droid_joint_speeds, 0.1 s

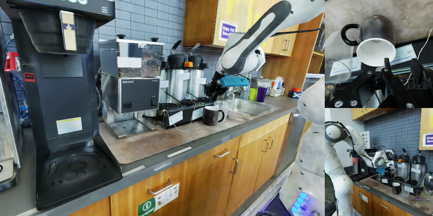R joints -13 -19 -2 -155 -9 162 11, 475 -129 162, 40 -14 -91, 33 94 0, 37. Camera -27 610 350, 75 -60 -28, -62 -78 4

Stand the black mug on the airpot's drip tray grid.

[-0.07, 0.48, 0.04, 0.09, -0.07, 0.40, 0.06, 0.58]
